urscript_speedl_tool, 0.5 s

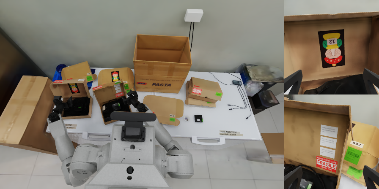R -112 1126 585, -61 28 74, 77 0 63, 89. L -620 1123 552, 7 28 96, 100 1 -7, 89. Camera 1364, 2 89 46, 100 -2 0

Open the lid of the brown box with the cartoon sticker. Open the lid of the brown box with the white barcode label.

halt
